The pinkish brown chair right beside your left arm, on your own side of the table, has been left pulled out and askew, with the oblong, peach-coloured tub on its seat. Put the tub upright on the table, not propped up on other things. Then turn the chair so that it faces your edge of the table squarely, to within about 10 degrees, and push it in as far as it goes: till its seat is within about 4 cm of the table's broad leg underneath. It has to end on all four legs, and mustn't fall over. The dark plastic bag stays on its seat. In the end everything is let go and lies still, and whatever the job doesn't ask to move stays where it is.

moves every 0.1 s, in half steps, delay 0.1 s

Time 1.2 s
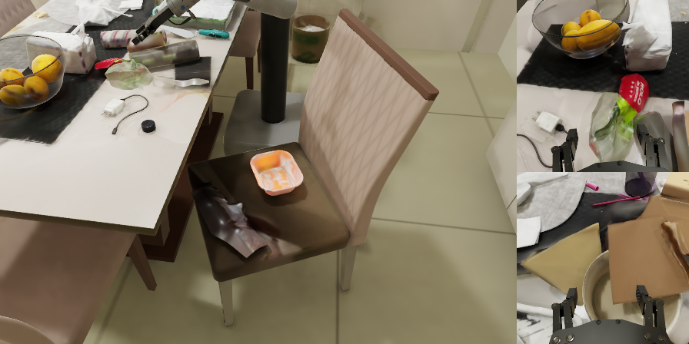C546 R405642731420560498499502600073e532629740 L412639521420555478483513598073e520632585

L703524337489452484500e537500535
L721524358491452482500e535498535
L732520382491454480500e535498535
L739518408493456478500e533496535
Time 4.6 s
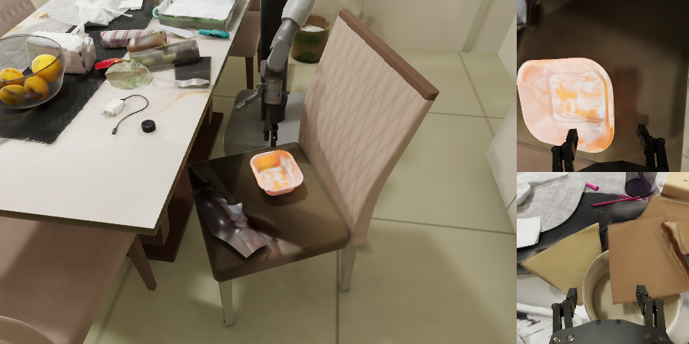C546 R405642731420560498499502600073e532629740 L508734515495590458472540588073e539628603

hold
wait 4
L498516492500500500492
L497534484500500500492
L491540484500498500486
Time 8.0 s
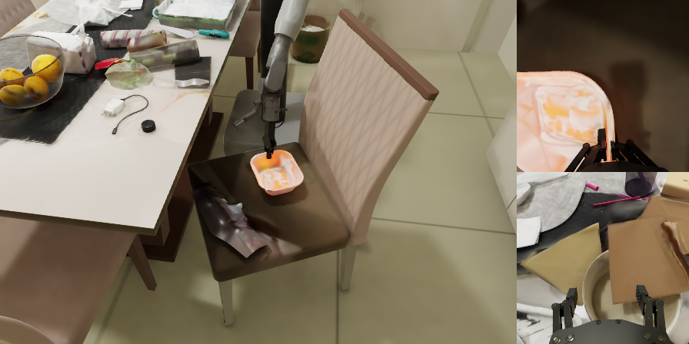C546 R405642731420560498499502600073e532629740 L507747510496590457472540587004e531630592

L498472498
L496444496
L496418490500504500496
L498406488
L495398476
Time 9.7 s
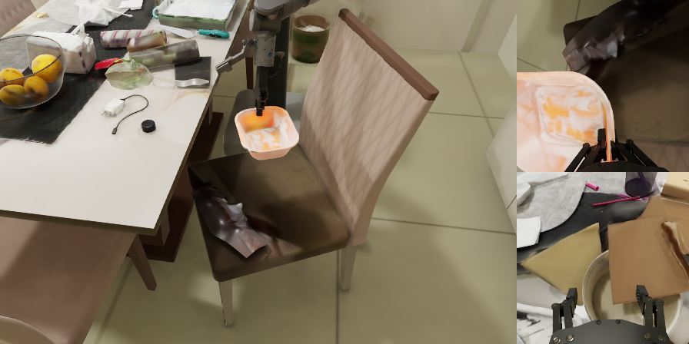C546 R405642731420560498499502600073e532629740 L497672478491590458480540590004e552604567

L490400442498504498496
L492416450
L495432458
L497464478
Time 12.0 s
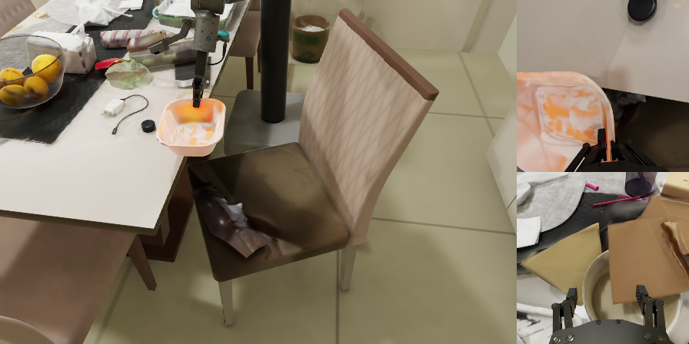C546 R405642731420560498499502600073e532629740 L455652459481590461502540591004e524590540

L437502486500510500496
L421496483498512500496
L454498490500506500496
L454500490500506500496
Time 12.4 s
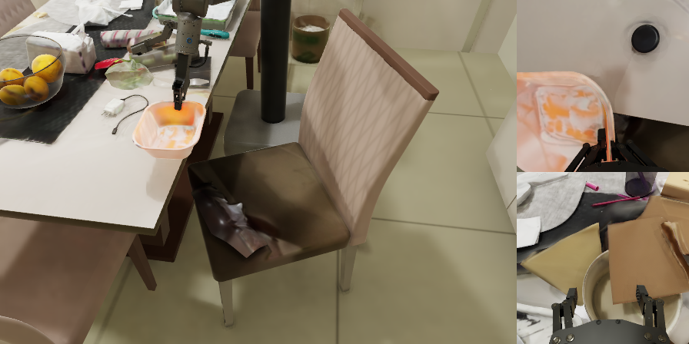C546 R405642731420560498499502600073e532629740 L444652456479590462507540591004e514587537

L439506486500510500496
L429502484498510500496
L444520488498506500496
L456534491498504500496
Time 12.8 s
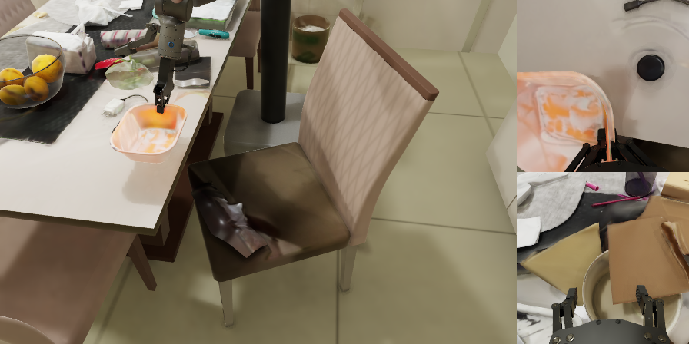C546 R405642731420560498499502600073e532629740 L433654454477590463512540591004e504585535

L472528495
L480522499
L484524501
L488528502
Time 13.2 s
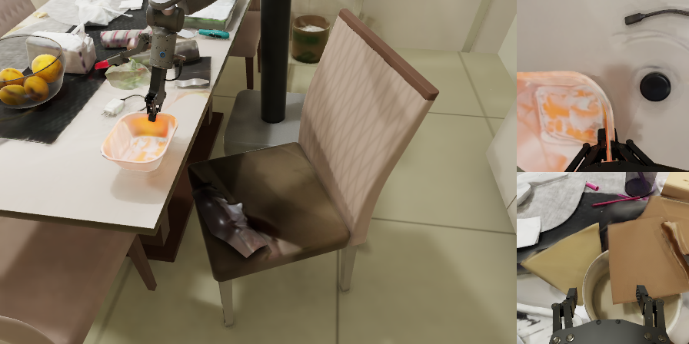C546 R405642731420560498499502600073e532629740 L428660453476590463513541590004e497585536

L492516500
L492510500
L494512498
L494514500
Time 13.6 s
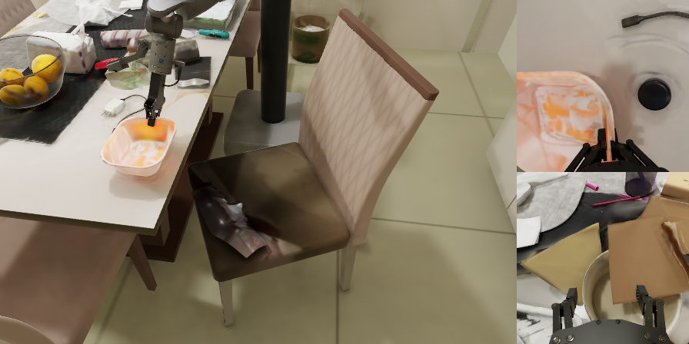C546 R405642731420560498499502600073e532629740 L427665454476590463513541590004e494588537

L494512500
L492512500
L494512500
L494508500
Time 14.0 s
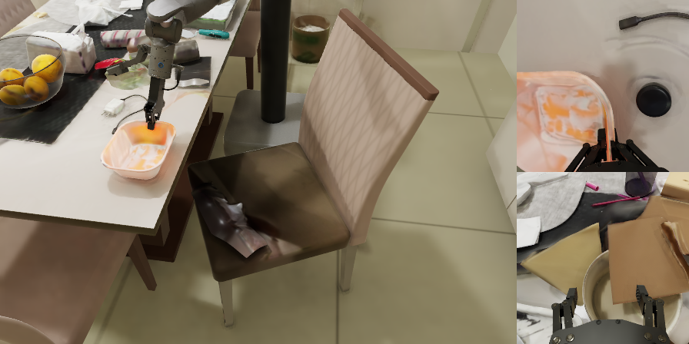C546 R405642731420560498499502600073e532629740 L426667454476590463513541590004e492589538

L498506502
L498504502
L500504504
L500504504
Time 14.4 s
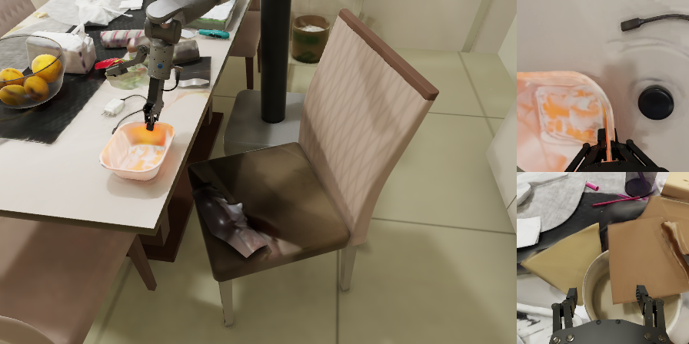C546 R405642731420560498499502600073e532629740 L425667453476590462513541590004e491589538

L500504504
L500504504
L500504502
L500504502
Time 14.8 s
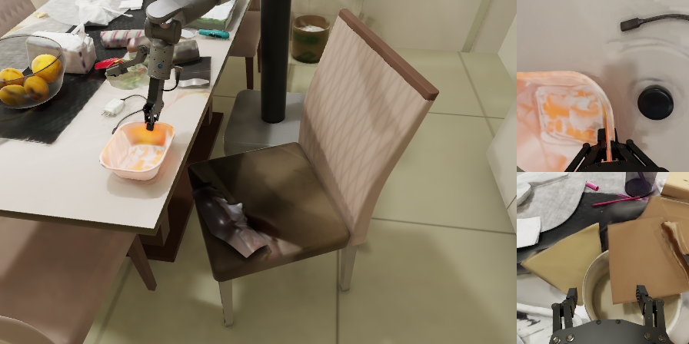C546 R405642731420560498499502600073e532629740 L425667453476590462513541590004e491589538

L500504502
L500504502
L500504502
L500504502
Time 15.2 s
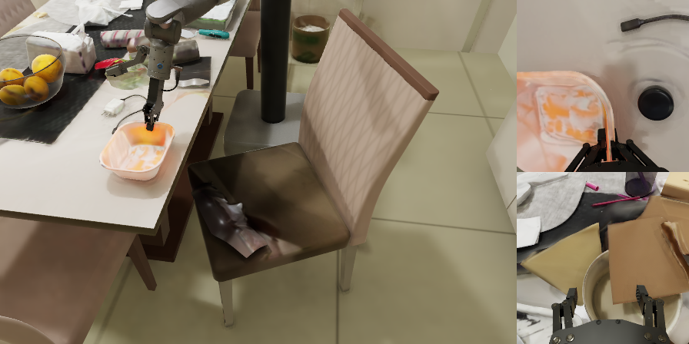C546 R405642731420560498499502600073e532629740 L425667453476590462513541590004e491589538

L500502502
L502502504502502500527
L502502504502502500527
L502498496498500500521
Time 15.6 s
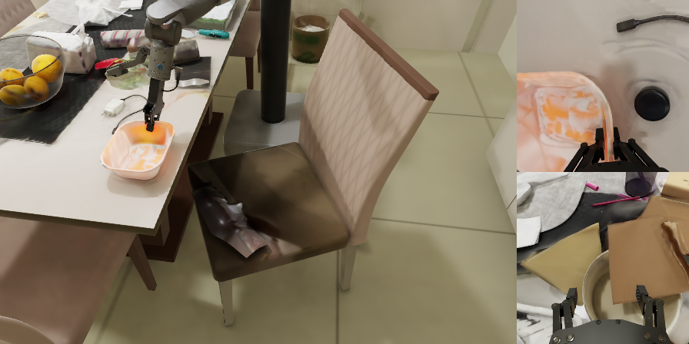C546 R405642731420560498499502600073e532629740 L426668454476590464513540591017e491589538

L498494494498500500505
L500496498
hold
hold
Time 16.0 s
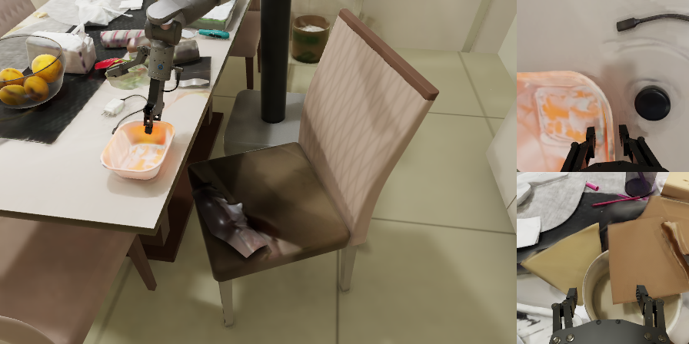C546 R405642731420560498499502600073e532629740 L426668454476590464514540590030e492589538

L504472506
L508448514
L520424505490502502509
L520450499490502502509
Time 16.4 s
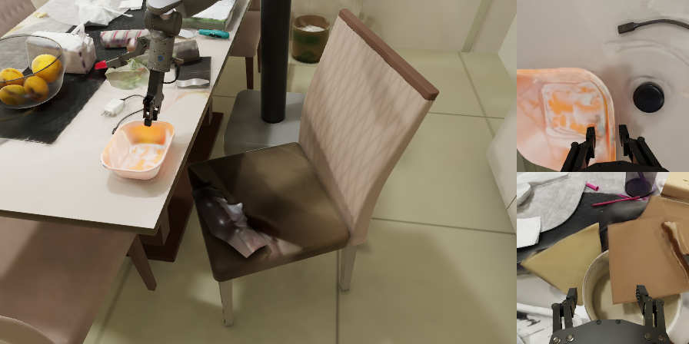C546 R405642731420560498499502600073e532629740 L427659456475589462512542590033e499587536

L528440493486500502506
L537422477478498509515
L543406463468496513514
L549412458466494515521
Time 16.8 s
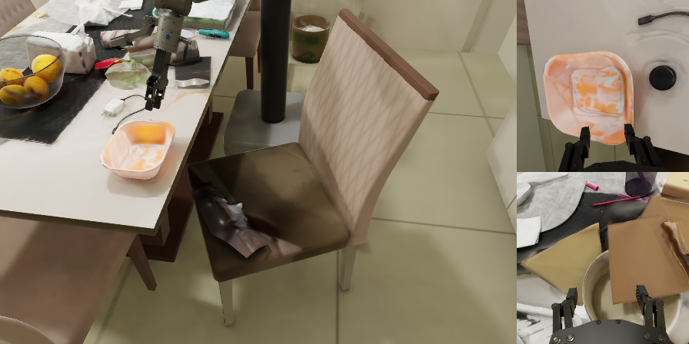C546 R405642731420560498499502600073e532629740 L433644451471580448509556582050e512587537

L543412461466496515515
L537426467472496513516
L529440475478498511510
L516470487488500506505
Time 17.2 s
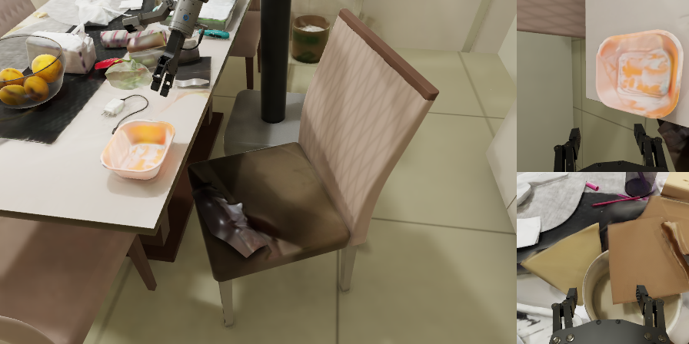C546 R405642731420560498499502600073e532629740 L440630444466567433501571570069e522590539

L506492496
hold
hold
hold
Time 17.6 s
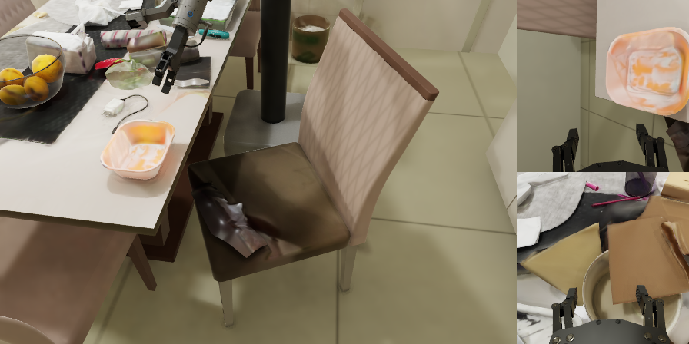C546 R405642731420560498499502600072e532629740 L441627443465564431500573568071e525592541

L506500498502498502500e502500502
L522500493504492508500e510506506
L544500489507482518500e522514513
L567500484507474528500e537522523
L591498479509468536500e545526530
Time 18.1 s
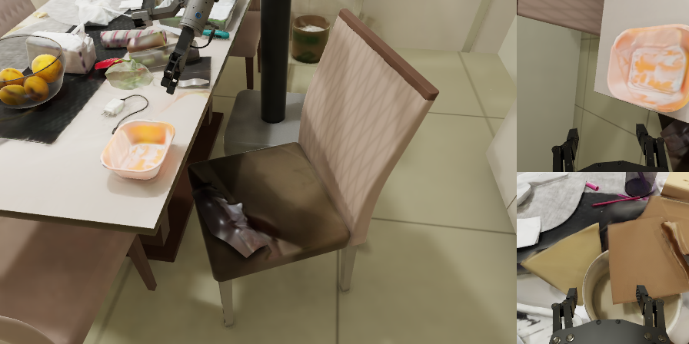C546 R405642731420560498499502600073e532629740 L449627441464562430483569570071e529594544

L621496474511460540500e553528538
L651492473511452542500e558530548
L677492478509446542500e562530556
L702492487509442544500e566528566
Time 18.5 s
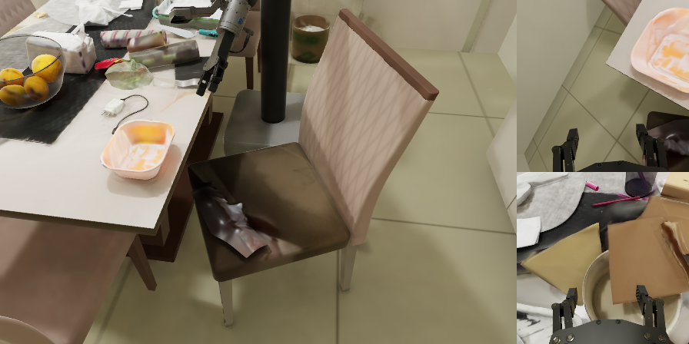C546 R405642731420560498499502600073e532629740 L477626436470558424442552562071e540600553

L722492502509440542500e567524574
L739492518507436538500e563522580
L743490538505436536500e559516584
L740486558505440532500e555512586
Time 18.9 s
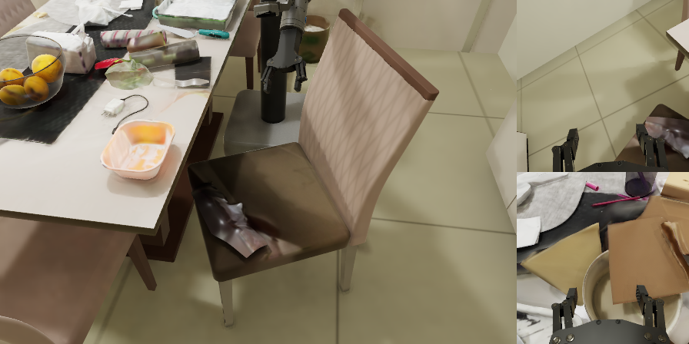C546 R405642731420560498499502600073e532629740 L524625440489557418408526530071e552604568

L733482574505442526500e549506586
L715478587503446524500e543502585
L691476594501452520500e535498581
L669474596500458514500e529496575
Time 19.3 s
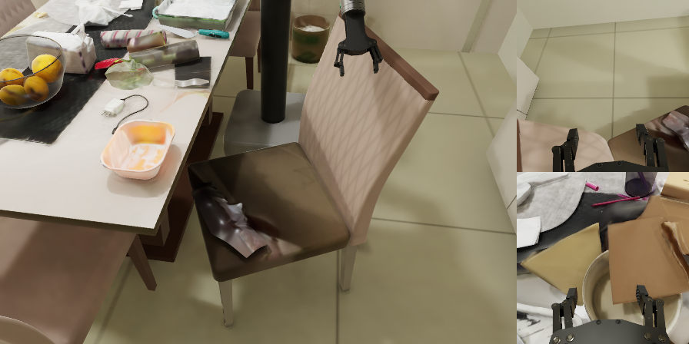C546 R405642731420560498499502600073e532629740 L568622457510559420401507493071e561605584

L637472589500466512500e522494563
L607474576500472508500e516494551
L578480559500480504500e509496538
L543488535500490504500e505498524
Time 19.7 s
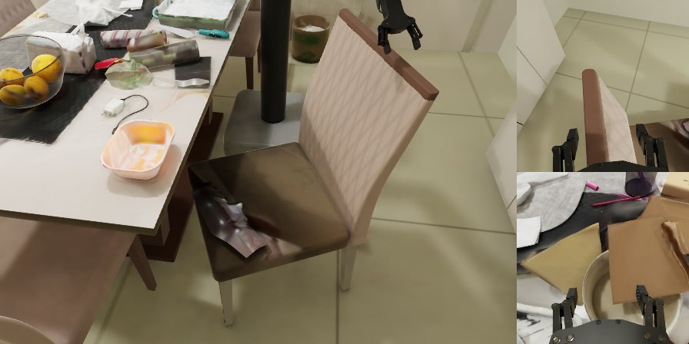C546 R405642731420560498499502600073e532629740 L591617472522560423404501473071e565604595

L516494513e502498510
L504498504
hold
hold
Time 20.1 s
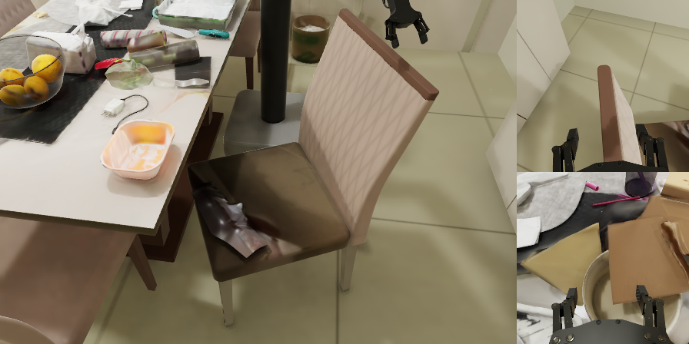C546 R405642731420560498499502600073e532629740 L593616474523561424404500471071e565604597

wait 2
L498516498
L498532494500498498500
L496546494500498500494
L494548494500500502494
